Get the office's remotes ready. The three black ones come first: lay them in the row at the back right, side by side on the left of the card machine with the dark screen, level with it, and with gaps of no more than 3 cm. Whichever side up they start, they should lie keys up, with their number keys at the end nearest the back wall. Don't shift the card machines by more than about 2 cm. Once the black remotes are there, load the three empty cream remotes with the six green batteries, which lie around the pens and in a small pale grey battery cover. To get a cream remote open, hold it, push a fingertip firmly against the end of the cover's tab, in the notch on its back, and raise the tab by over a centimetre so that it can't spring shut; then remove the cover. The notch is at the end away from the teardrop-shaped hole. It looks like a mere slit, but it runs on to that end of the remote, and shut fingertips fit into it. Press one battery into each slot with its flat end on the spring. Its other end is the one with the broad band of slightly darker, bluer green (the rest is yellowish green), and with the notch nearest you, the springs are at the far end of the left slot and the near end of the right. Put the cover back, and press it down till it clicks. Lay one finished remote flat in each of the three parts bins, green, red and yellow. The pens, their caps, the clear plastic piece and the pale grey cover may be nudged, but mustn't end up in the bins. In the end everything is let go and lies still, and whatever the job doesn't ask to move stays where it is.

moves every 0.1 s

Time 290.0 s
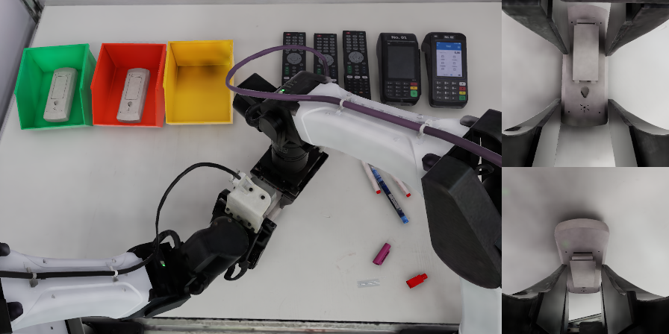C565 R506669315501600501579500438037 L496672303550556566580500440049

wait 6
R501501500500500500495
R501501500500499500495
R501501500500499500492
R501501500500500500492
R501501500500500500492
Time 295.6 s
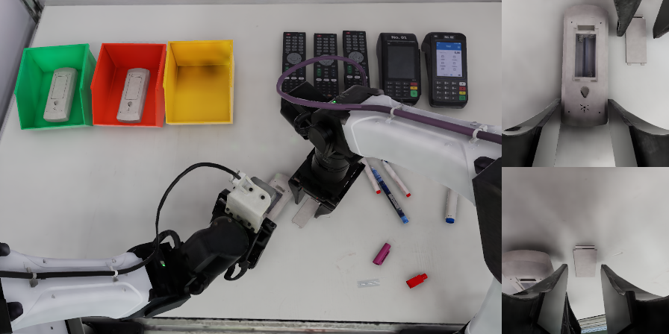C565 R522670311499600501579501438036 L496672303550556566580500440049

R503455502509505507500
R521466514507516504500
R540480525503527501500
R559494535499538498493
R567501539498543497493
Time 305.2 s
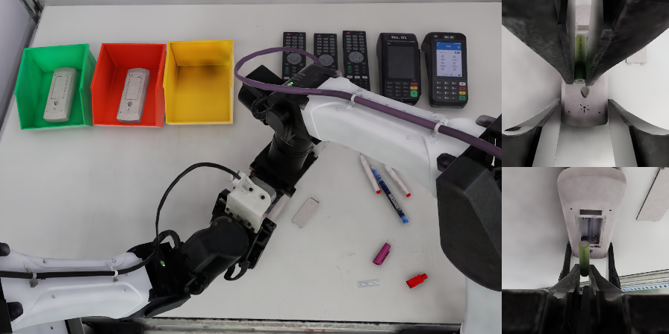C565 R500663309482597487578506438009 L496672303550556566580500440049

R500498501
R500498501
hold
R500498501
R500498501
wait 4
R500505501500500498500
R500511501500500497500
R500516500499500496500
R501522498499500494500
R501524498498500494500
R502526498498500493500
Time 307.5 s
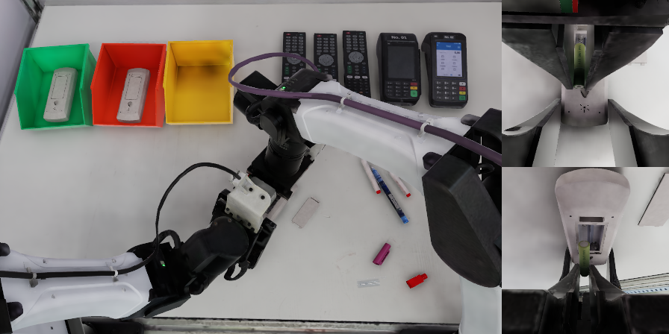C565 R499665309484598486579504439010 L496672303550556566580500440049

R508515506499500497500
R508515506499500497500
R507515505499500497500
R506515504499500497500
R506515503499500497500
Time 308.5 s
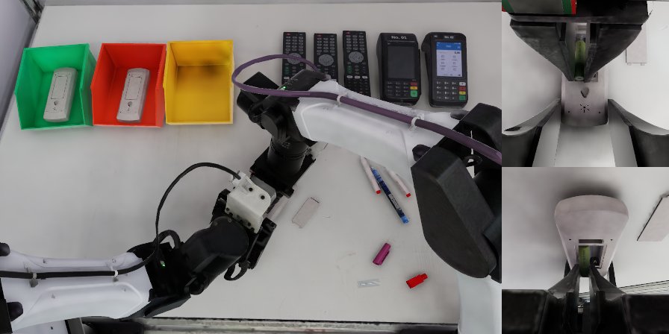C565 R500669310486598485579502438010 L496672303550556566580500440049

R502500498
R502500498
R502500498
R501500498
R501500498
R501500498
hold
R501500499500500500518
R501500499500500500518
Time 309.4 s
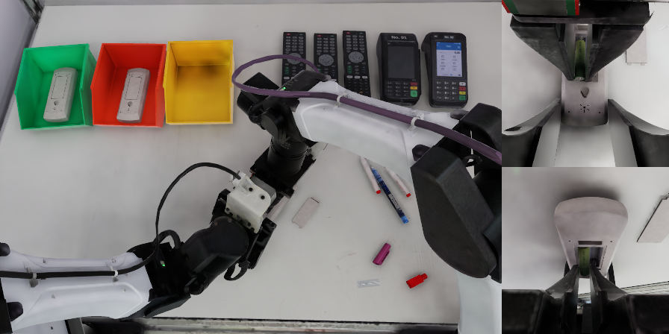C565 R501669310486598485579502438018 L496672303550556566580500440049

R500499499500500500515
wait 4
R500489501502500501500
R500479500503500503500
R502478501503501502500
R503477500503502501500
R497481496503502499492
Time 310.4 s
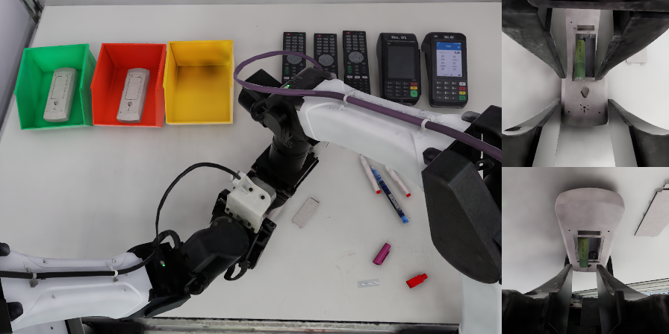C565 R501666311485598487579504439026 L496672303550556566580500440049

R492486492503501497492
R489493489502500497494
R485496488
R487499491501500499490
R491502495501501500490
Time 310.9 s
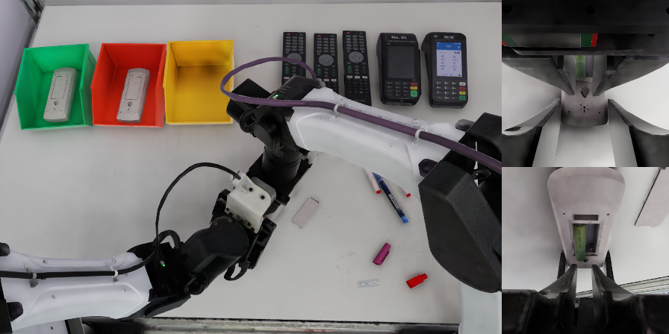C565 R499667307489599489580502440012 L496672303550556566580500440049

R494504498500502500490
R496506497
R496505497
R496504497
R495501498
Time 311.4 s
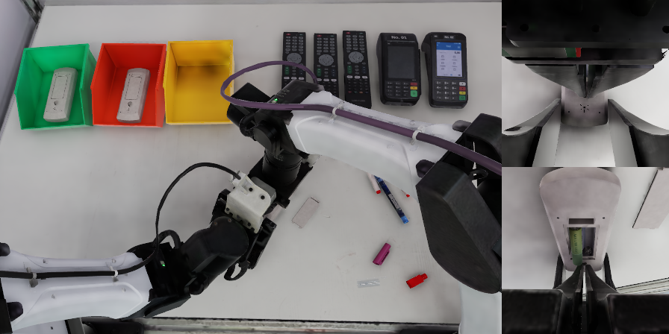C565 R499668306490599489579501439002 L496672303550556566580500440049

R495501498
R495501498
R495501498
R496501498
R496501498
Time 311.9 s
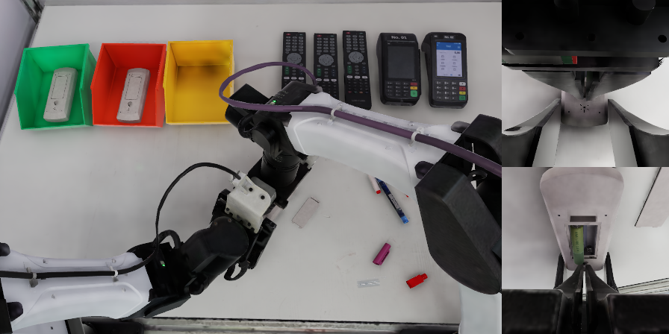C565 R499668306490599489579501438002 L496672303550556566580500440049

R497501499
hold
hold
hold
R499501504501499500500
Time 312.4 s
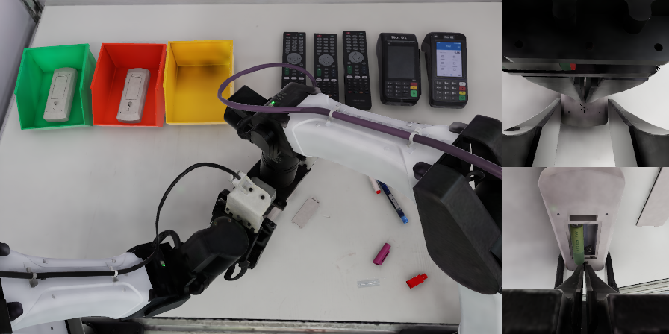C565 R498668306490599488579501438002 L496672303550556566580500440049

R499502507502498501500
R501501509502498502500
R502499511502498502500
R504498512502498502500
R506499512
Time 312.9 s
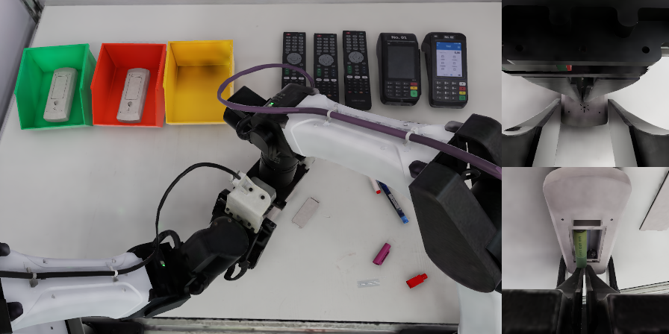C565 R498669306490599489579501439002 L496672303550556566580500440049

R507500514
R507502514
R508503515
R509505517502500500500
R509504516
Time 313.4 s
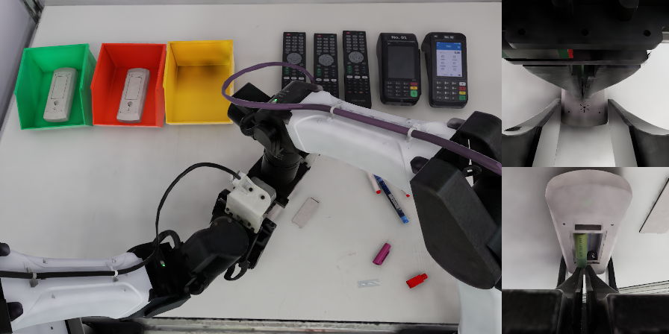C565 R499669307488598487580502440002 L496672303550556566580500440049

R509504516
R509504516503500498500
R509504516503500498500
R509504516503501498500
R509504515504501498500
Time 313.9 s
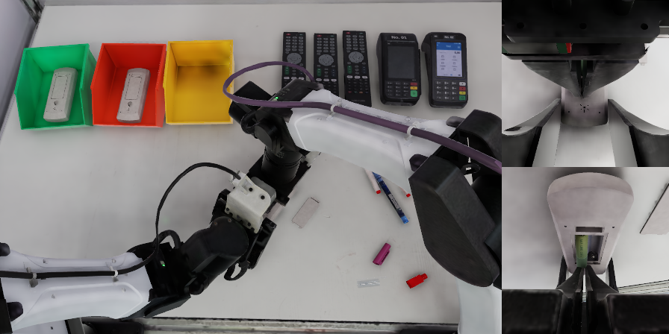C565 R499669307487598486580502440002 L496672303550556566580500440049

R509504514504501498500
R507504512504500498500
R506504510504500497500
R504503507503500497500
hold
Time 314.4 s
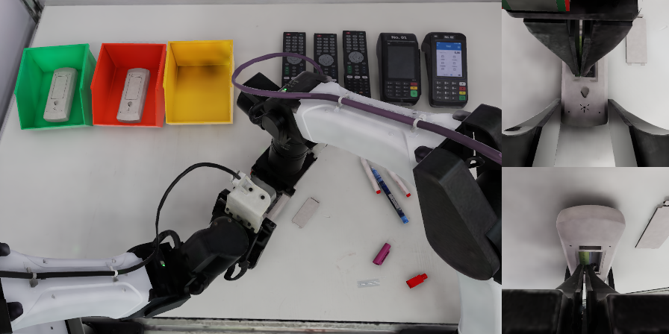C565 R502670312488599490579503439002 L496672303550556566580500440049

R497502495
R497502495
R497502495
R498502495
R498502496
R498502496
R499501496
R499501496
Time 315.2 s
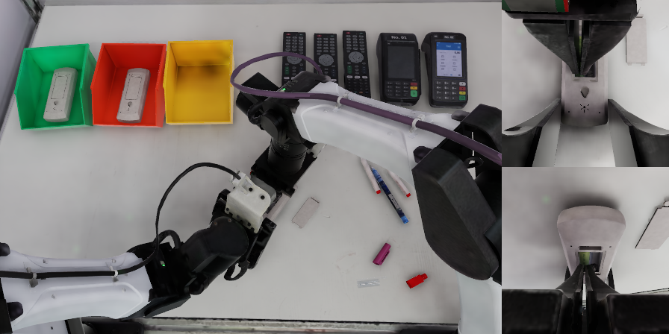C565 R502670312489599490579503439002 L496672303550556566580500440049

R499501496
R499501496
R499491496500499502500
R499480495501498504500
R504472497503498505500
R509464500504497507500
R526457497504499507500
R540451493503501508500
R555454501502510508506
R562460510502517508506
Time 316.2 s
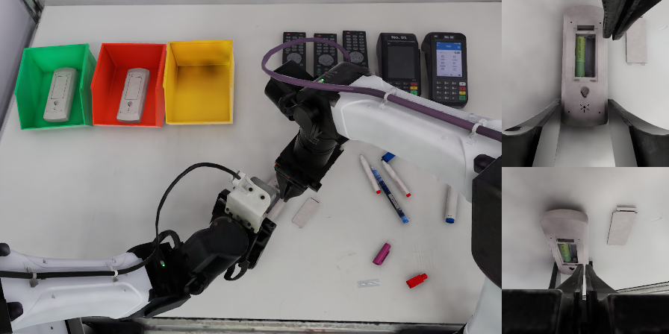C565 R514662314488599497576508436004 L496672303550556566580500440049

R564472519500523507506
R563482524499526506500
R559486527499528506506
R557486527499529506505
R555484529501531507500
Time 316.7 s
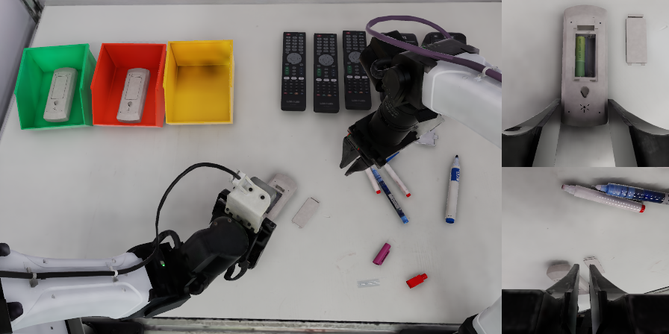C565 R541662326489599500549506413011 L496672303550556566580500440049

R555483531502532507500
R554484532502533507506
R553485534502533506505
R552485538503533506500
R552487541503532506500
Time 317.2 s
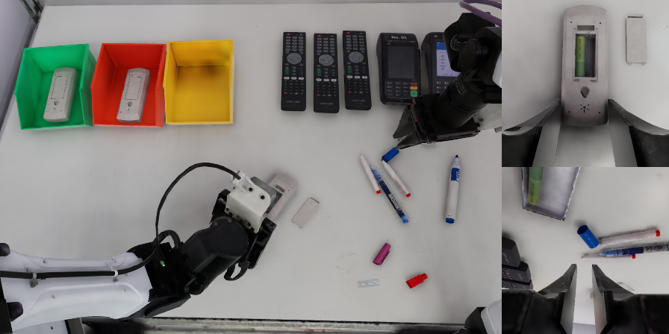C565 R566662338491599505510506401017 L496672303550556566580500440049

R550489539503530506505
R548490537504527506505
R531497527502519506500
R517503518500513506500
R503506509499507506500
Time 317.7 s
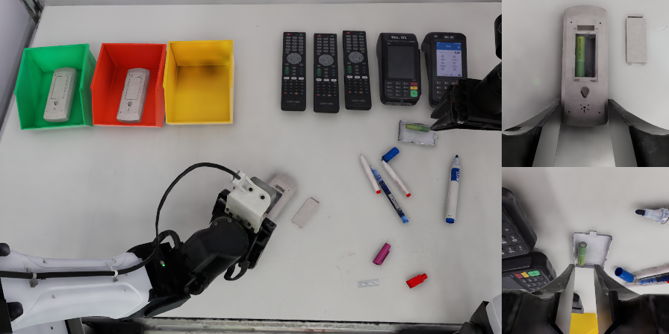C565 R584667348493600506484505401021 L496672303550556566580500440049

R496505506499505507500
R495498505500503506500
R494494505501503506500
R494489506502502506500
R495486505503502506500
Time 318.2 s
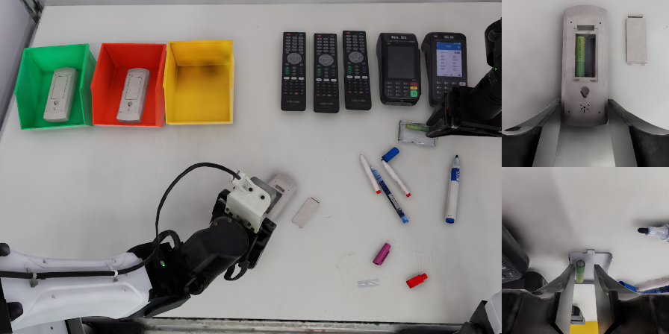C565 R584672348493600501482500402021 L496672303550556566580500440049

R495484506504502506500
R494484505504502506500
R494484505504502506500
R494484504504502506500
R494484504504502506500
R495485504504502505500
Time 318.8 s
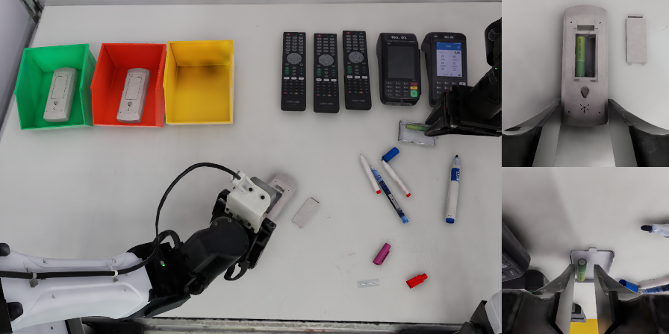C565 R583672348491600502481500402021 L496672303550556566580500440049

R497486504503501504500
R499487504503501502500
R500489503
R500493499
R500498497
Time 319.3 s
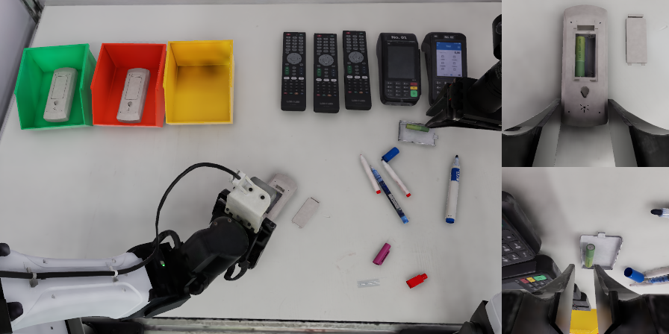C565 R583667351488599507480505402021 L496672303550556566580500440049

R500502496
R500504496
R500504497
R500504498
R500504498
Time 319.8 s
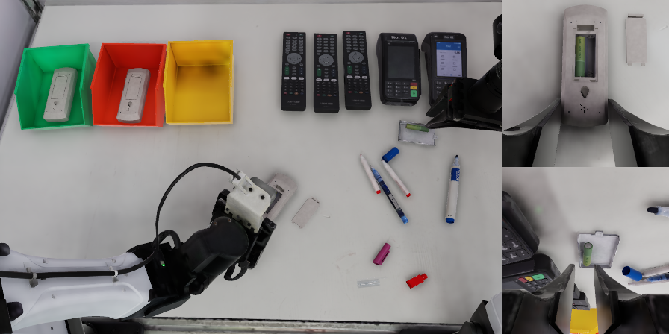C565 R583667350488599506480504402021 L496672303550556566580500440049

R501504499
R500504499
R500504499
R500504499
R501509499498501500500
R502515499496503500500
R502519498495503500494
R502523497494503500494
R503522497495503500494
R503519498496502500500
